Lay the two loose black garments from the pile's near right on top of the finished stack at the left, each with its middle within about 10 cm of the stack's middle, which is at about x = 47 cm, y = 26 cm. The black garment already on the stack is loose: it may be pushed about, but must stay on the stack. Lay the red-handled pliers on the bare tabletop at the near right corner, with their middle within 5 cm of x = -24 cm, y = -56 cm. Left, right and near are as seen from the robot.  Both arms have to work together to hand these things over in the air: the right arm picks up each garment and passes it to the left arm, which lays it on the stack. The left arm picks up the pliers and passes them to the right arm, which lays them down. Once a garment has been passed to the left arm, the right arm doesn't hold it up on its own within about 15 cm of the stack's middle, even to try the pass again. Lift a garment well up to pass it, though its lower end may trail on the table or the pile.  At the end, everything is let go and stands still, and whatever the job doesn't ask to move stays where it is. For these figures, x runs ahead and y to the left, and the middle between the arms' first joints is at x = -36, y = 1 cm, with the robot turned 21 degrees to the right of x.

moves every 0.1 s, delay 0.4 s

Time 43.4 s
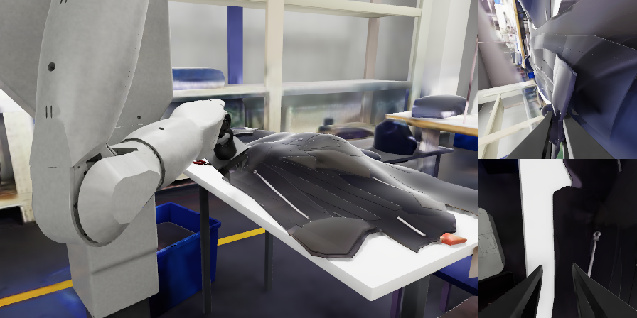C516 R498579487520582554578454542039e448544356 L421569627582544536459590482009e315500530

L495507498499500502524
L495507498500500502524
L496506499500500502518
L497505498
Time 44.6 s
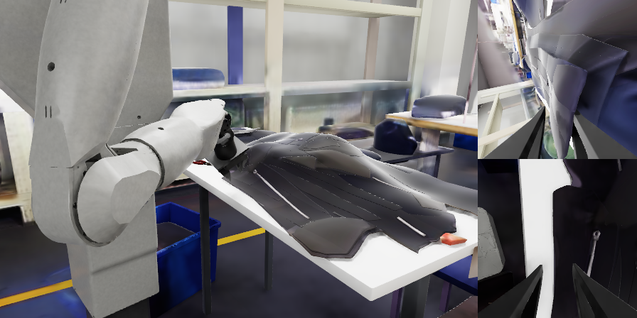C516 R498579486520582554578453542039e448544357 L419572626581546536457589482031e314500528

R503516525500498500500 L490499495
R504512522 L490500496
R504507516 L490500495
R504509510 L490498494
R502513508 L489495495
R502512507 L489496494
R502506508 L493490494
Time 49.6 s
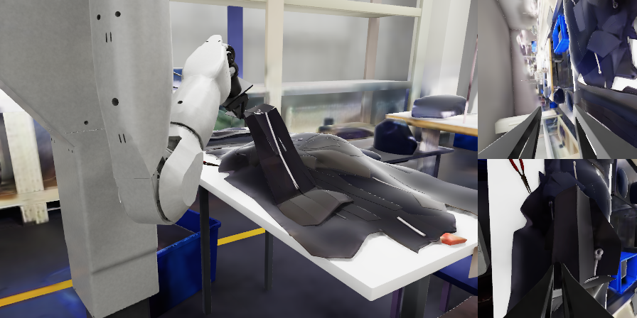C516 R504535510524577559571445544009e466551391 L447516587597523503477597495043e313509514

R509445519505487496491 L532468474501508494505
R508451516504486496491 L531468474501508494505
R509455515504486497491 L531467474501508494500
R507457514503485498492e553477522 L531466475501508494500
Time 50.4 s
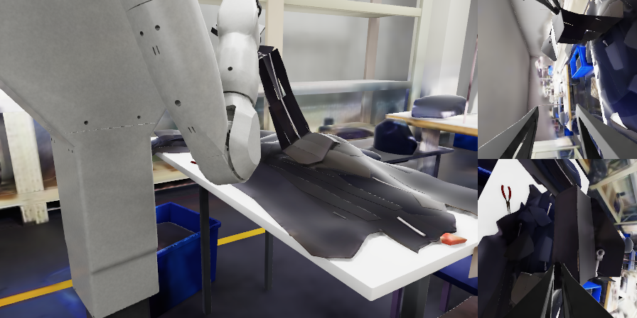C516 R508498525503570572545435561009e496543418 L472493564598508480491600499049e321507531

R506479504501494498492 L513485490500503497500
R504490501 L508494495
R501496499e509496495 L502495502
R498499498e507497494
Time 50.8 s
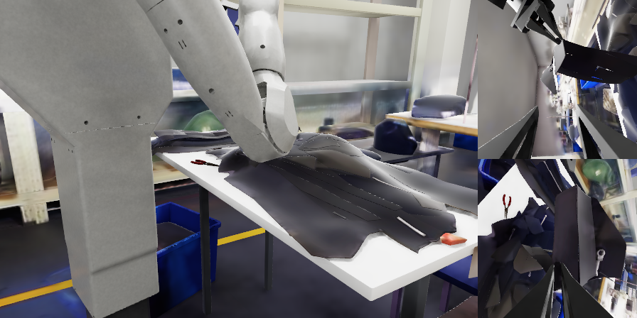C516 R510485529492568573533433566009e512535423 L481482556596501472499600500049e327505539

R500499497
R502497498
R500498499
hold
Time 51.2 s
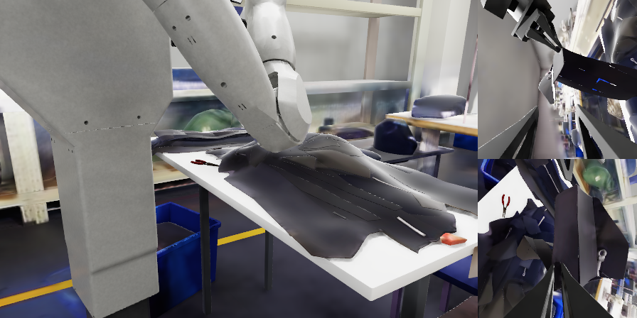C516 R510484530491569572531433568009e517531424 L483481554595500470500600501049e329505541

hold
hold
hold
hold
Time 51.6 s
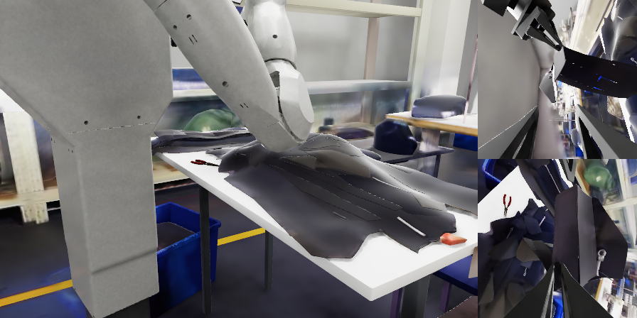C516 R510483530492568572531433567009e518531423 L483481554596500470500600500049e329505541

hold
L509499495500506500500
L519498491499512501500
L516495494500509500500
L517490497501504499500e518498517
L517493496
L515497495
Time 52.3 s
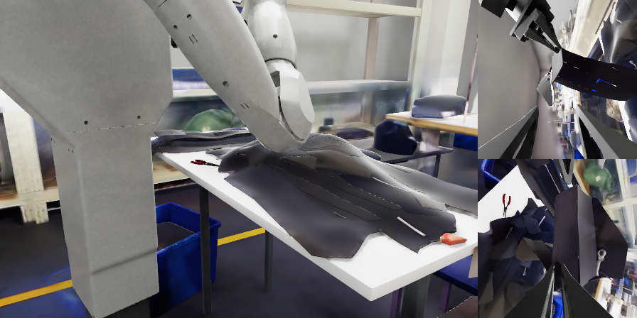C516 R511483530492568573531432567009e518531423 L486483552594501465498600498049e332505544

L508496498
L507498497
L508499497
L509499496
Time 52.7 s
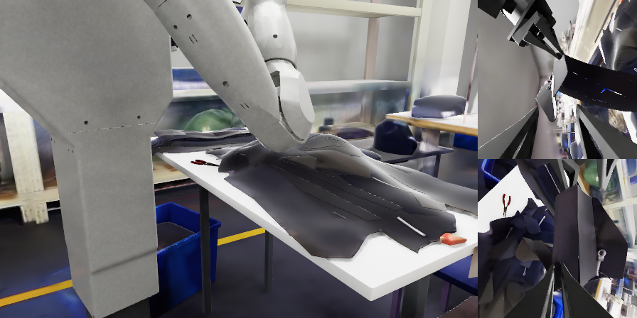C516 R511483530492568573531432567009e518531423 L492480550592500461499600499049e338505549

L508498497
L507499498
L507500498
L506500498
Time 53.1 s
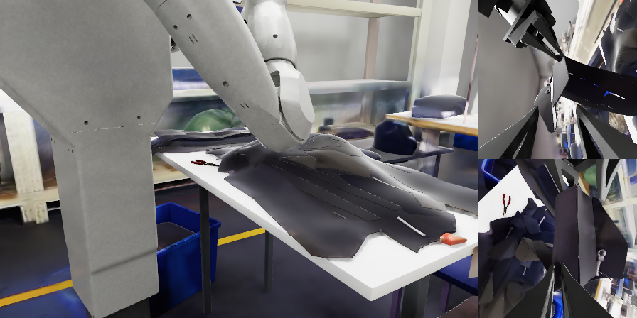C516 R511483530492568573531432567009e518531423 L495480549592500461499600499049e341507549

L504499499500500500460
L502499500500500500460
L501500500500500500465
L500501500500500500486
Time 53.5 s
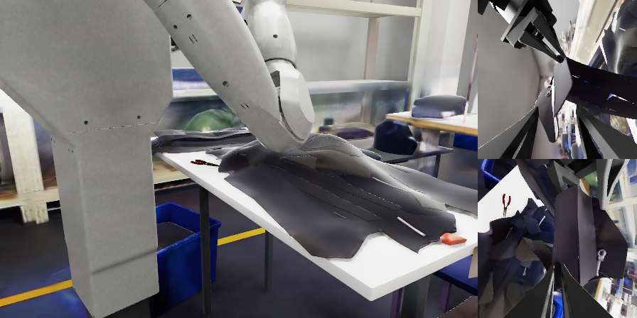C516 R511483530492568573531432567009e518531423 L497480548592500461499600499049e343508550

L500501501501500500493
L500501501501500500493
L500501501500500500493
hold
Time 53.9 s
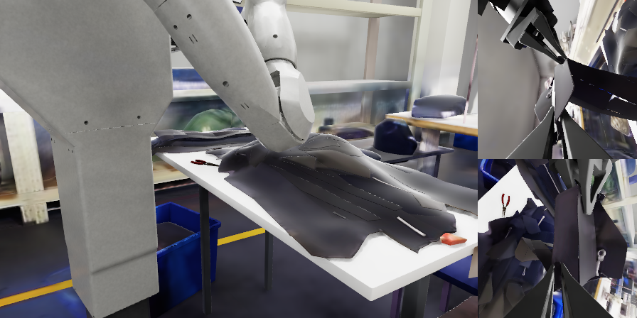C516 R511483530492568573531432566009e518531423 L498480548592500461499600499008e344509550

hold
hold
hold
hold
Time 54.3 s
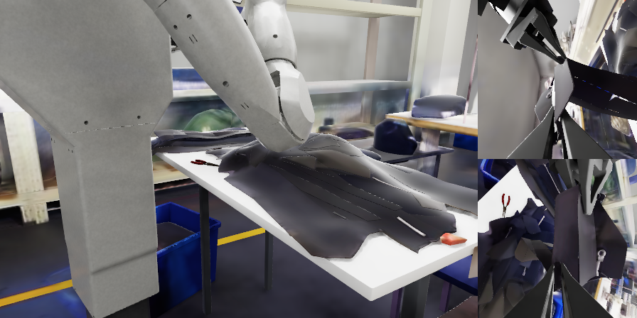C516 R511483530492568573531432567009e518531423 L498480548592500461500600499008e344509550

R499500500500500500528
R499500500500500500528
R500499500500500500521
L500498497
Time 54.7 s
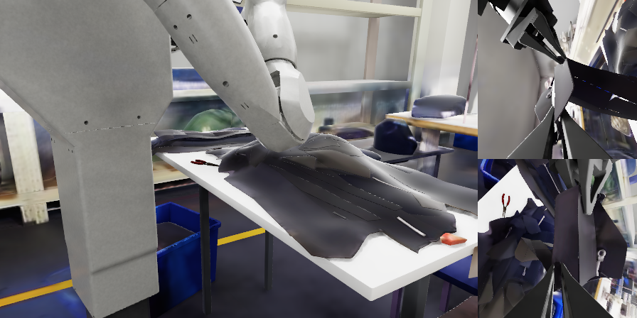C516 R511483530492568573531432567009e518531423 L498480548592500461500600499008e344509550

L500498498
L500498498
hold
hold
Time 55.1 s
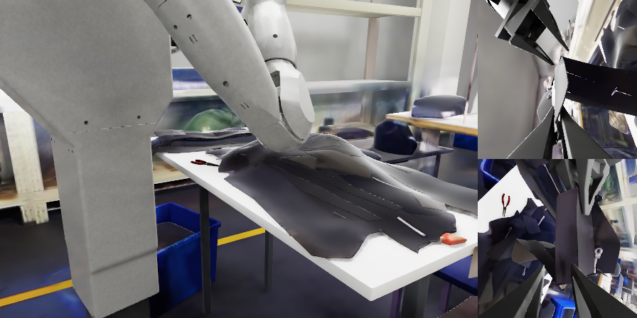C516 R511483530492568573531432566035e518531423 L498481549592501462498600499008e344509550

hold
R501497485
R503492471
R505490463e529489462
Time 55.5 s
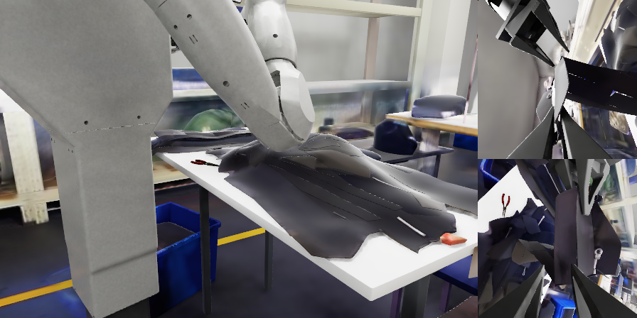C516 R511483530492568573531432566035e519531422 L498481549592501461499600499008e344509550

R503497478e532484464
R503505487500500499500e526487467 L501494514500498500493
R505506494502501499500 L501488528500495500493
R500509497502501500500 L501484537501494500493
R496510498e509495479 L500488528502495500493
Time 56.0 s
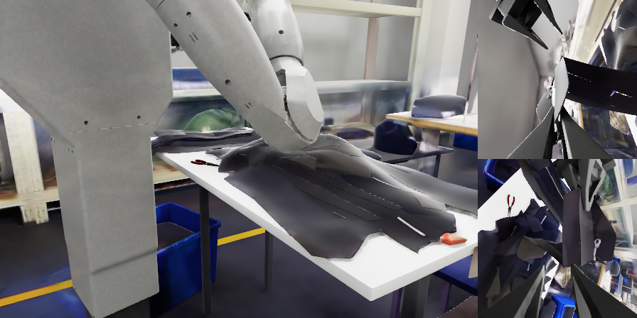C516 R511480521491567573531432566035e522530417 L498481549592501461499600499008e344509550

R497509497501499501500e513492476 L500488526502496501493
R504508494502500500500 L500488530501495501493
R505507496503501500500 L501484536501494500493
R497510497e501500485 L500487529501495500493
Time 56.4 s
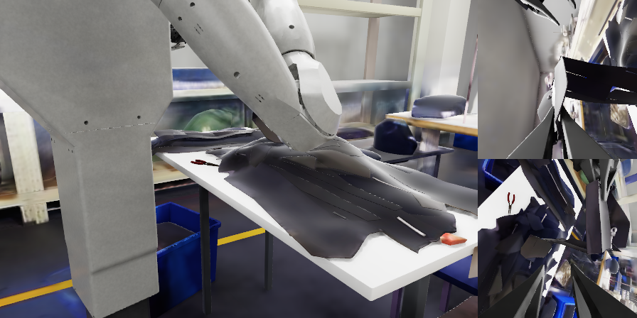C516 R510483519491565575532430564035e528528407 L498476559595500467500600499008e345507552

R495510498501499502500e502499485 L500489527501496500493
R500508497 L500489532501495500493
R502508496503501500500 L500487538501494500493
R499509497 L500490528501495500493
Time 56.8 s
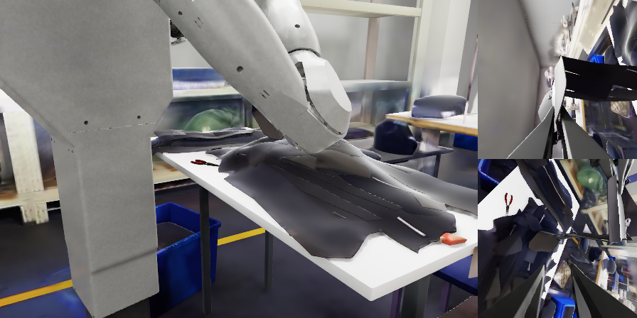C516 R512484518491563577532429562035e529527401 L499472569596500473500600499008e346505554

R498510497501500502500 L500490527501495500493
R499509497502500502500 L500492532501494501493
R499509497 L500490539501493500493
R497510496 L500493529501495500493
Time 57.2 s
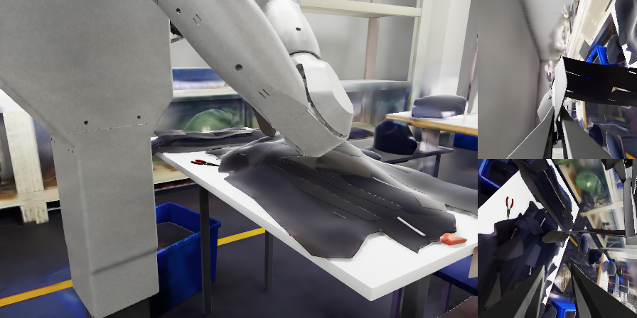C516 R510488517489561579533428560035e528528396 L499469582598500480500600499008e349503557

R498508497502500501500 L500495528501496500493
R498508497503500501500 L500497532501495501493
R497512496502499502500 L500496539500493500493
R498510497 L500496528500495500493
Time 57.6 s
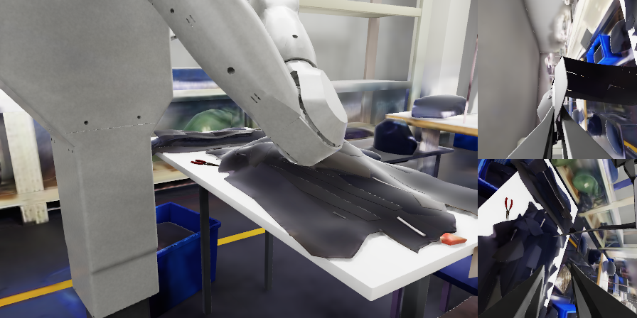C516 R510490516489559580534427559035e525530392 L499466592599500487500600500008e351502559

R499508497501500501500 L501497526500495500493
R499509497502500501500 L501500531501495500493
R499509497503500501500 L501500538500494500493
R498510497 L500499529500495500493
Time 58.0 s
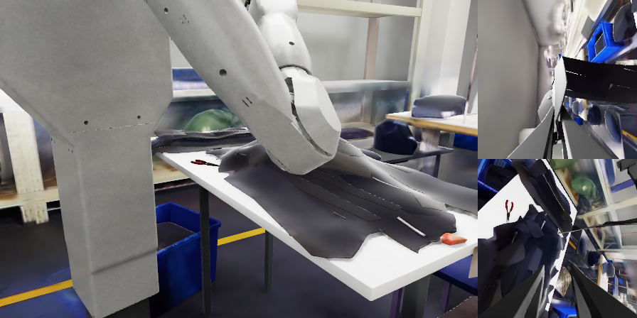C516 R509493516488556582535425557035e522533389 L499465605600501494499600500008e354501561

R498508497501500501500 L501498526500495500493
R498507497502500501500 L501499530501495500493
R498508496503500501500 L501500538500494499493
R497510496 L500499529500495499493e514503502
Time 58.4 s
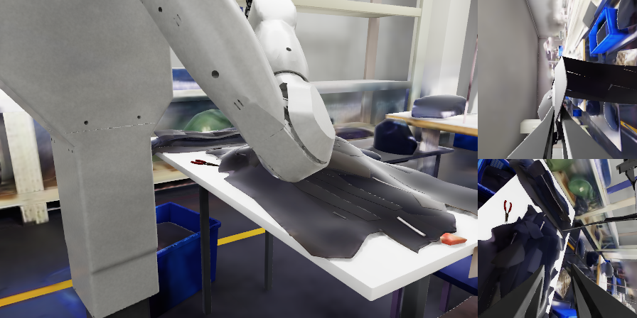C516 R509497515487554583536424554035e518535384 L499466619600501503499600500008e358502562

R498510497501500502500 L501498526500496500493
R499508497 L501499530500495500493
R500509497502500501500 L500497538501494499493
R498508497 L499498527501495499493
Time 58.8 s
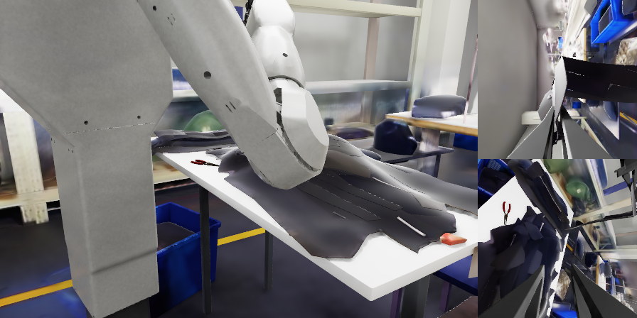C516 R509499514487551585537423552035e515536381 L499467631599501511499600500008e363502564

R498509497501499502500 L501498526500496500493
R499509497502499502500 L502499530500495500493
R500510497503500501500 L501499539500493500493
R498511497 L500497527500496499493
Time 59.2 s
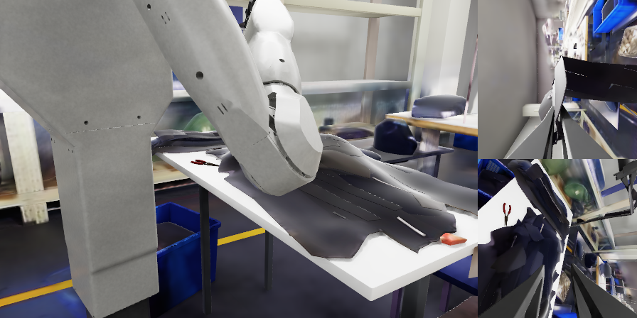C516 R508501513486548587538422550035e512537377 L499468644598501519499600500008e369502565

R498510497501500501500 L500496526500496499493
R499509497502500501500 L501498532501495499493
R500510497502500502500 L502498537501494499493
R499511497 L501498526500495500493
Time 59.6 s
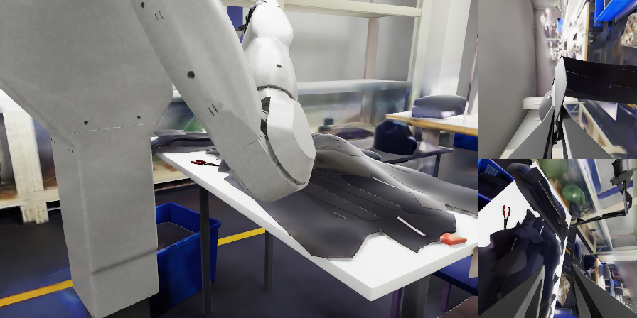C516 R507504512484545588539421548035e508538374 L499469655597502525498600500008e375501567

R500509497501500501500 L500498525500495500493
R500508497502500501500 L499500531500495499493
R499511497502500501500 L499502538500493499493
R498510497 L499501525500495500493
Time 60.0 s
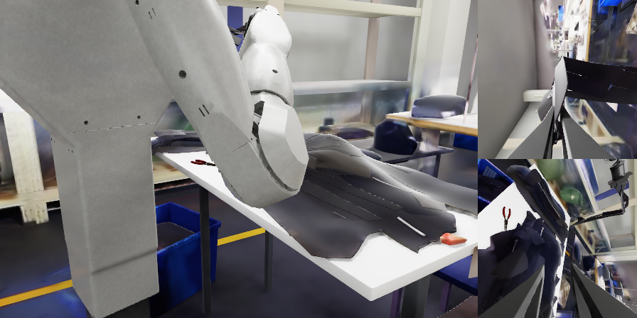C516 R507506512484542589539420545035e506539371 L500470666595501532499600500008e381499569

R499510497501500501500 L494511511499498501493
R500509497502500502500 L488523504499499502493
R499512496502500502500 L483534506499499503493
R498510497 L486528505498499503493
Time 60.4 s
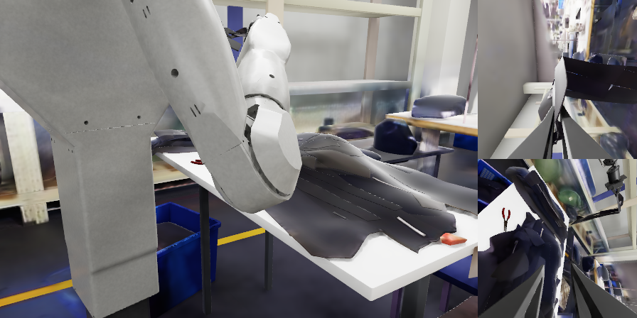C516 R507509511483540590540419543035e503539368 L499472678592501539499600500008e387497570

R499509497501500501500 L484526500498499503493
R500509497502500501500 L482526494499500503493
R500510497502501501500 L479526492500500503493
R499510497 L481519498
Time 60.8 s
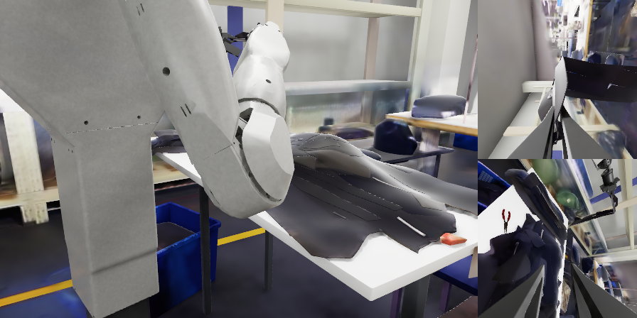C516 R506512510482537591541419541035e500540364 L497479680591503540498600499008e386498570

R498509497501500501505 L479523495499499504493
R499509498503500501505 L477525490498499504493
R499511497502500502500 L474526486498500504493
R499511497 L479522493499500504493
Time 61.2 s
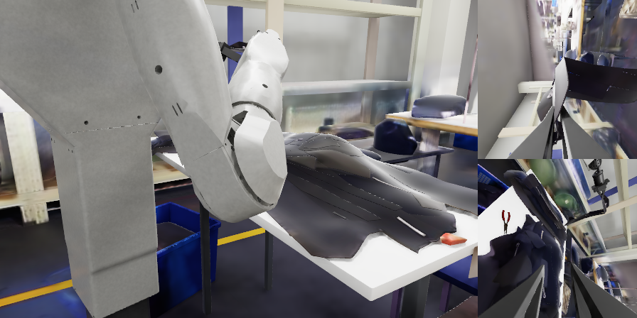C516 R505515509482534592543418538035e496540361 L491489677591506540494600498008e378502567

R499508497501500501500 L479522492499500504493
R500508497503500501500 L477521488499500503493
R499511496 L473519485499500503493
R499512497500500501500 L478519492499499504493
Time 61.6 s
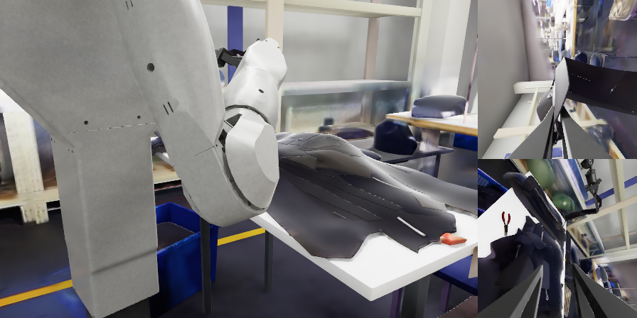C516 R505517509481531593544418536039e494540359 L484497673591511540490599496008e370504564

R499508497502500501500 L479522491499499504493
R499509497 L477522487499500504493
R498512496502500501500 L475521483499501503493
R499510497 L478519491499500504493
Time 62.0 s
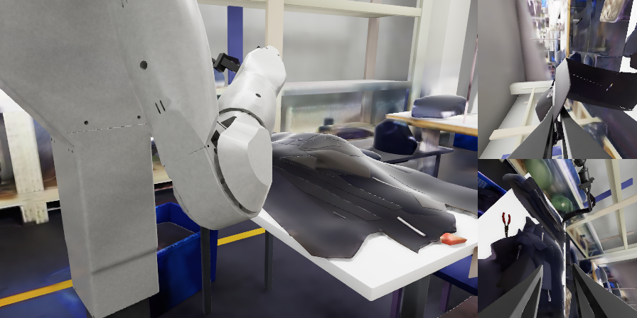C516 R505520508481528594545417534039e491540357 L477505668591515540487599494008e360504561

R499509497501500501500 L479521491499499504493
R499509497502500501500 L477523488499499504493
R499511497502500502500 L475522484499500504493
R499510497 L480521489498500504493
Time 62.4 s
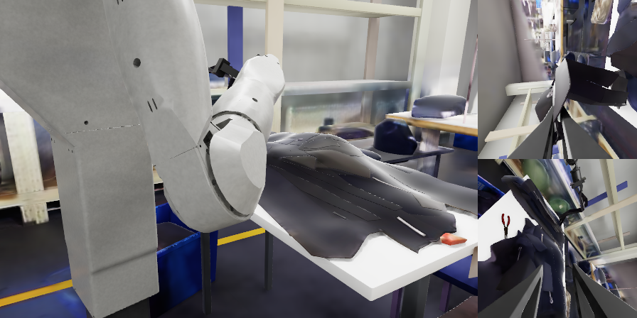C516 R504523507480524595546417531039e489540354 L468514662590519539482598493008e349504557

R500508497501500501500 L480522489498500504493
R499508497503500501500 L478522487498500504493
R499511497 L475522485499501504493e478495488
R499510497 L480520489499501504493e485497491
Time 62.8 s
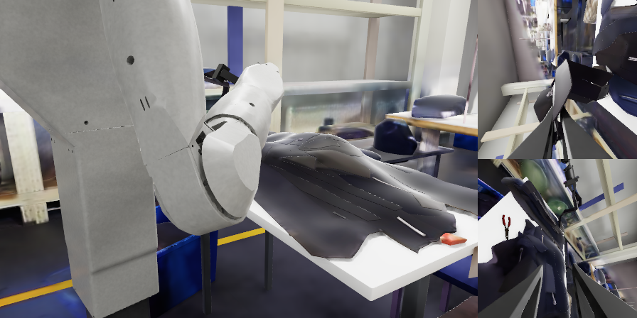C516 R504525507480522595547416529039e487540353 L461521657589523540479597492008e342502554

R499504499 L481523488498500504493
L480525483498501504493
L476523483499501503493
L480521488499500504493
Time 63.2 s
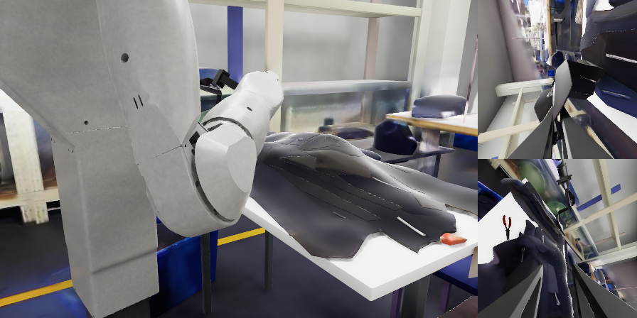C516 R504528506479519596548416527039e485539351 L453528654588527540475596490008e334500550

L481523487498500505493
L479524485498501504493
L477525483498501505493
L482523486498501504493
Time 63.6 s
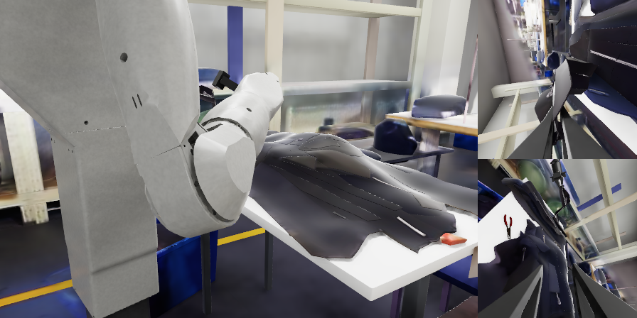C516 R504529506480519596548416527039e485539351 L444537648587531539472595488008e328499545

L481524486498500504493
L478522486499500504493
L476521485499500503493
L481521487498500503493
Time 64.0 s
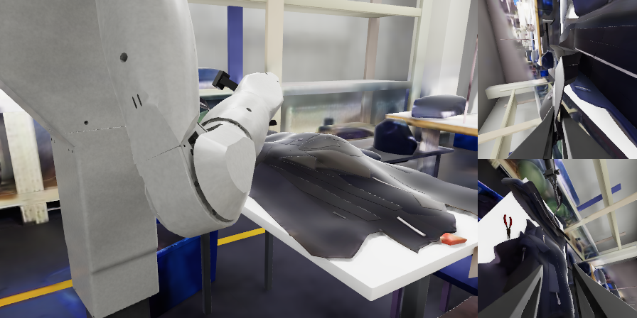C516 R504529506480519596548416527039e485539351 L437546642585536538467593485008e322497542

L481524485498501504493
L478524485499501504493
L477522485499500503493
L482520487498500503493
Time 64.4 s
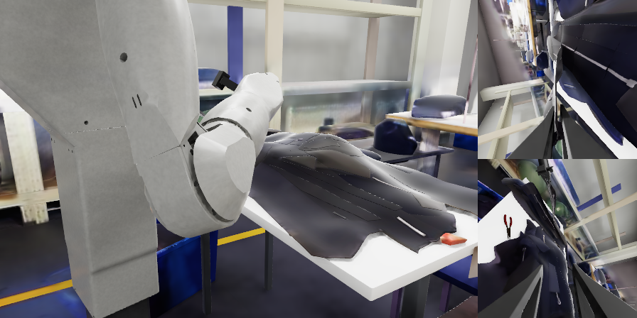C516 R504529506480519596548416527039e485539351 L431551638584538538465592485008e318496538

L485518488498500503493
L487515490499501503493
L488512492
L489511493499500502493
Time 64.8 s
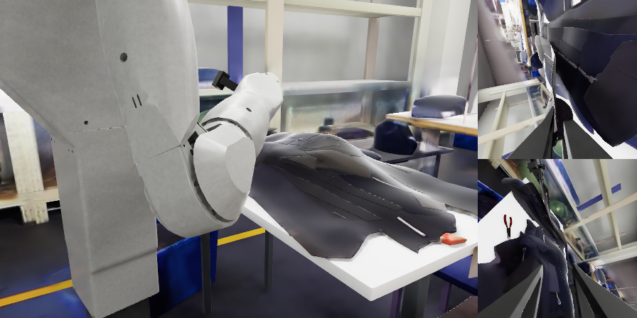C516 R504529506480519596548416527039e485539351 L422561632582543538461590483008e315495534

L490510494
L491508495
L493507496499500502493
L494507496
